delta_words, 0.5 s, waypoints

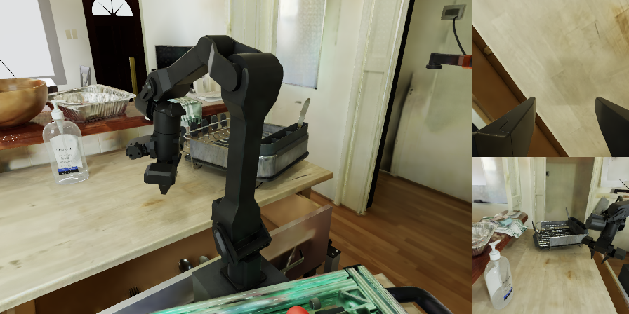R -167 337 628, -13 99 8, -5 -9 99, 44. Camera 451, 0 39 92, 100 0 0

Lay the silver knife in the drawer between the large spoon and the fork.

R right 82 up 44 away 248 tipaway 20 cw 53 tipleft 13 close 1
